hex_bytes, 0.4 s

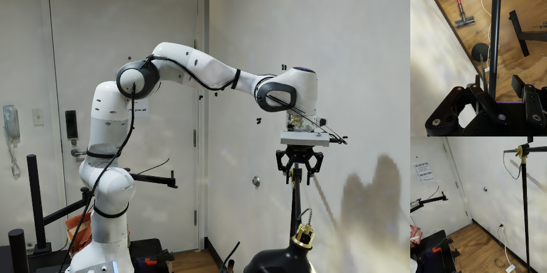R 287 463 1167, 0 100 0, -98 0 20, 58. Camera 850, 0 26 96, 100 0 0

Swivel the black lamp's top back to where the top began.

7FA7ED941807802804583
